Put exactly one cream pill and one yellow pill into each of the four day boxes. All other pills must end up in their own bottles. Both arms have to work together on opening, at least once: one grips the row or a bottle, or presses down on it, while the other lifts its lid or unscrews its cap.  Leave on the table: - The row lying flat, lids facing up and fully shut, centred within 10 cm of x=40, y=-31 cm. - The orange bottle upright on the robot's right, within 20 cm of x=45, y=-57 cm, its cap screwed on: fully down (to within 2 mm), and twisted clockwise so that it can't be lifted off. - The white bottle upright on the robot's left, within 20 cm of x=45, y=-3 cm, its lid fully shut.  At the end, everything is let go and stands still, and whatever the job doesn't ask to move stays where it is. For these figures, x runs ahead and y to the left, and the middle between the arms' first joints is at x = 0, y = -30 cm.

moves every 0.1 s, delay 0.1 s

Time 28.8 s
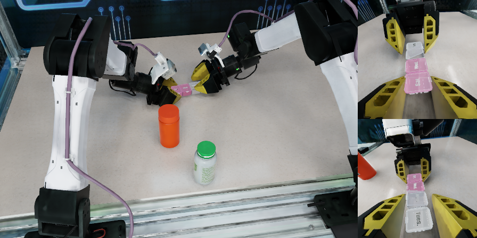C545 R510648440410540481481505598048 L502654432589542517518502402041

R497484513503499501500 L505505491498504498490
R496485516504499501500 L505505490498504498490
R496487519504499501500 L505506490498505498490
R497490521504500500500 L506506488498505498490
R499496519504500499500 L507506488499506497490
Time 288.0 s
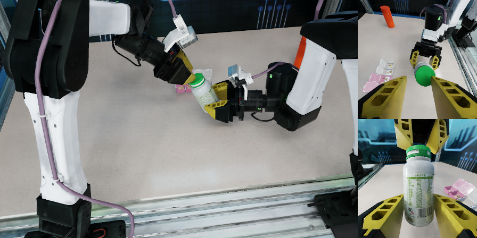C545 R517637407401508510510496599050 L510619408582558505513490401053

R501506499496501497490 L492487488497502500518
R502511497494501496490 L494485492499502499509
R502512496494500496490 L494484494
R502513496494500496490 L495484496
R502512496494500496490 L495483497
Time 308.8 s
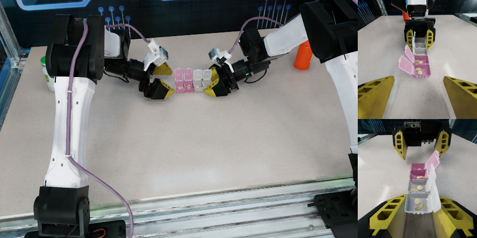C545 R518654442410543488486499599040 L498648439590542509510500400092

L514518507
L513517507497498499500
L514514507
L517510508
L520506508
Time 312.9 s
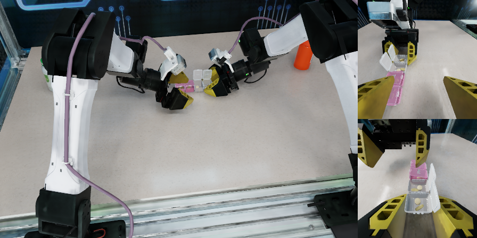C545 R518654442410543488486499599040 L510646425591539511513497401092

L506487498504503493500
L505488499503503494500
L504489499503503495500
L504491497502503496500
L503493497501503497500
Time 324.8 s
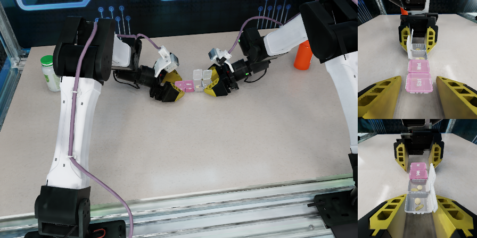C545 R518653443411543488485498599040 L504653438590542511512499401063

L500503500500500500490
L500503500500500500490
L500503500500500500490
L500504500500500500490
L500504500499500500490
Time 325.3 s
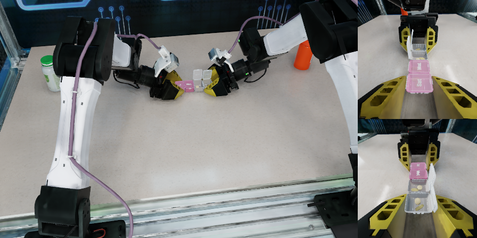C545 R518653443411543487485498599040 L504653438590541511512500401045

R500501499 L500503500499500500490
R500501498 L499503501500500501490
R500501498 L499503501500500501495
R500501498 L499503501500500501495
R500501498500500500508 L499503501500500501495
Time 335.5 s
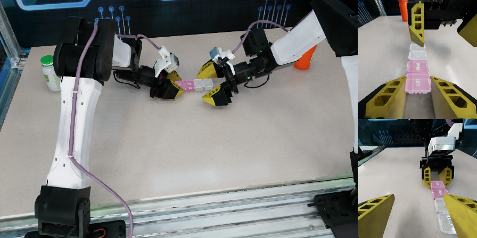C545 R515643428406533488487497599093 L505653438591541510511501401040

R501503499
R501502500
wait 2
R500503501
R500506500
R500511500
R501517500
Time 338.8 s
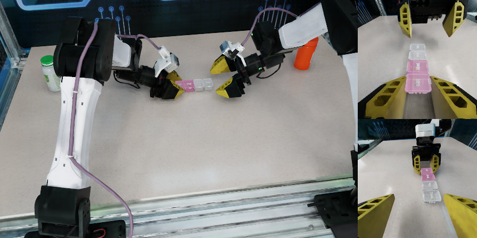C545 R527643438410543490488500599093 L505653438591541510511500401040

R516484502
R507489498
R503489499
R502488502502498502500
R502487503503499502500
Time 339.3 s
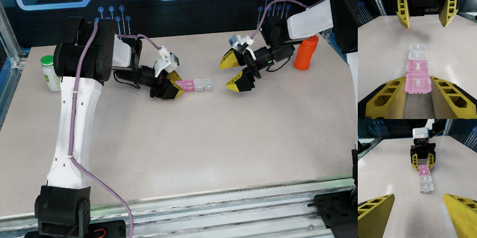C545 R532641439411545488488501599093 L505653438591541510511500401040

R501486504503499502500
R501487504503499502500
R501488504
R501490502
R502494501
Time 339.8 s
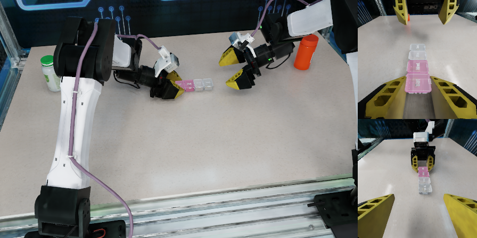C545 R532639440411544488486499599093 L505653438591541510511500401040

R502495500
R501496501
R500496500
R500496500
R499496500
R499496500
R500496500
R500496500
R500497500
R500497500
R500497500
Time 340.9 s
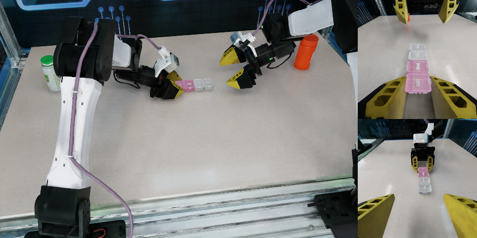C545 R533639440411544488486499599093 L505653438591541510511500401040

hold
hold
hold
hold
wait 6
L500501500499500500516
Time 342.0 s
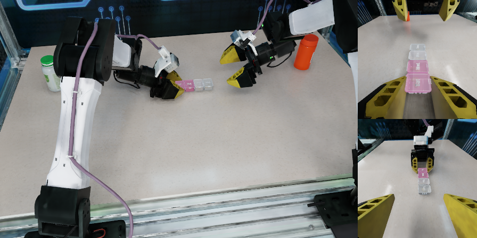C545 R532638440411544488486498599093 L505653438591541510511500401040

L500501500499500500516
L501498498499501498510
L502497497
L502498497
L502497497
L502497497499501498523
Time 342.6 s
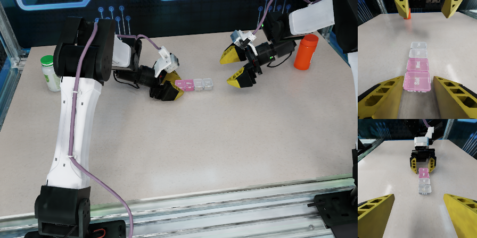C545 R532638440411544488486498599093 L504654439590543512513501401055

L502497497499501498523
L502498496499502498513
L502498496
L502498496
L502498496
L498497497499502498515
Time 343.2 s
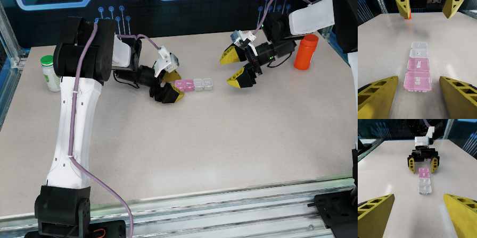C545 R533638440411544488486498599093 L504654439590543512513501401077

L494496498499502498515
L484493501499502498509
L477490504
L469483507
L465476507
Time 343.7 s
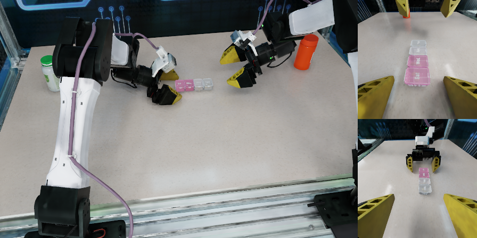C545 R533638440411544488486498599093 L501654439589544510511499401093

L468461503
L474447500502502496500
L479434496504503495500
L481424494506503494500
L485426494508503494500
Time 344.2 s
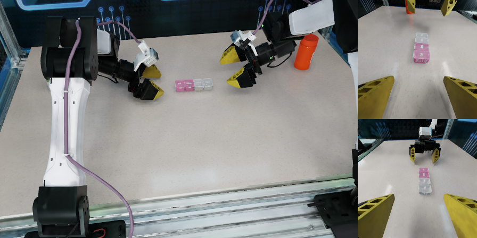C545 R533638440411544488486498599093 L488650439588547508513493401093

L488426497510502493500
L496434501511502493500
L500442504511502493500
L503447506511502493500
L503449507512501493500
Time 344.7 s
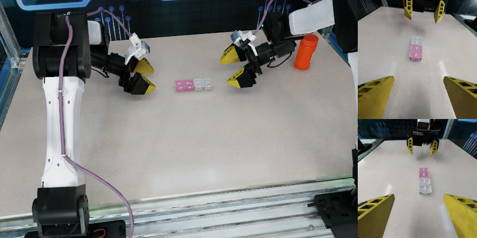C545 R533638440411544488486498599093 L483644436588548506512490401093

L503450508512501493500
L503451508512501493500
L503454508511501493500
L503462506509501493500
L503475503505500494500
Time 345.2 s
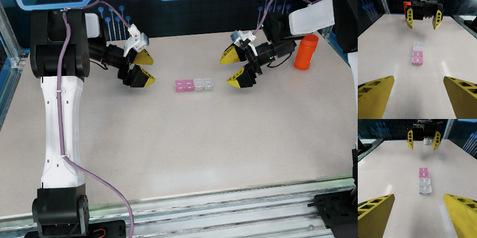C545 R533638440411544488486498599093 L483637437588547508512495401093

L502491500501500495500
L502500499
L501504499
L500506499
L500507499
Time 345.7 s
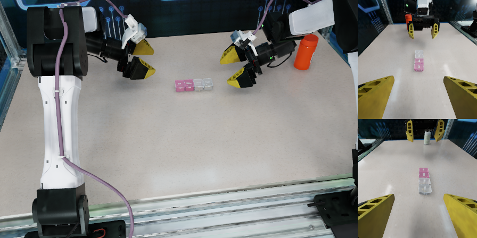C545 R533638440411544488486498599093 L484629438591541510511501401093

L500507499
L499506500
L499505501
L500504501
L500504501
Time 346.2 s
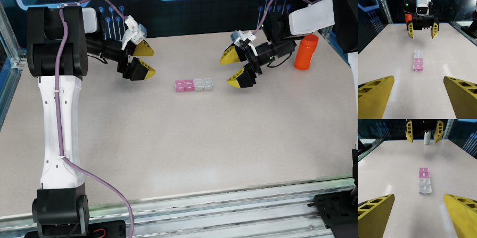C545 R533638440411544488486498599093 L484630437591541510511500401093

L500504501
L500502501
L500502501
L500502501
hold
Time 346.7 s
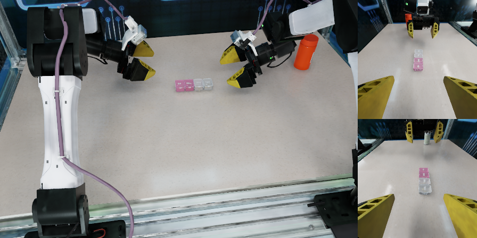C545 R533638440411544488486498599093 L484630437591541510511499401093

hold
hold
hold
hold
hold
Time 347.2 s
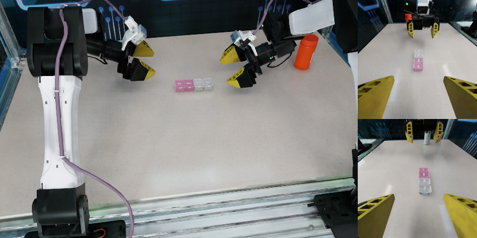C545 R533638440411544488486498599093 L484630437591541510511499401093

hold
hold
hold
hold
hold
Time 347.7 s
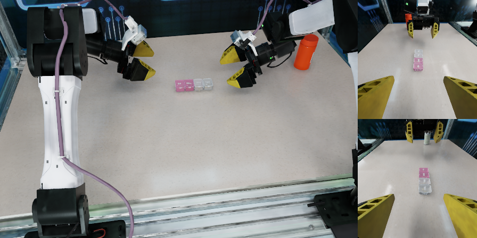C545 R533638440411544488486498599093 L484630437591541510511499401093

hold
hold
hold
hold
hold
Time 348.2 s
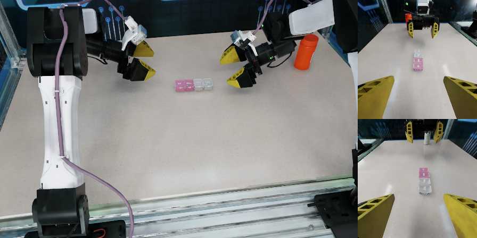C545 R533638440411544488486498599093 L484630437591541510511499401093

done
